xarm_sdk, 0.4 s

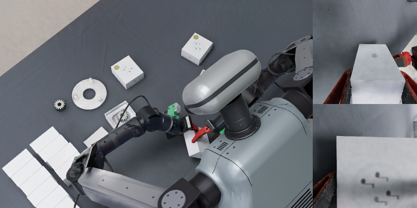R 166 -40 61, 6 80 -60, 31 56 77, 90. L 219 -33 73, -34 -55 -77, -38 -66 64, 46. Camera -81 399 1390, 32 -28 -90, -66 -75 0
right.set_servo_cartesian([165.8, -39.8, 60.6, 127.9, -12.5, 166.3])
right.set_gripper_position(840)
left.set_servo_cartesian([218.6, -33.3, 73.0, 139.9, 0.7, -30.5])
left.set_gripper_position(428)

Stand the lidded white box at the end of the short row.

right.set_servo_cartesian([164.9, -48.4, 66.9, 127.9, -12.5, 166.3])
right.set_gripper_position(850)
left.set_gripper_position(0)
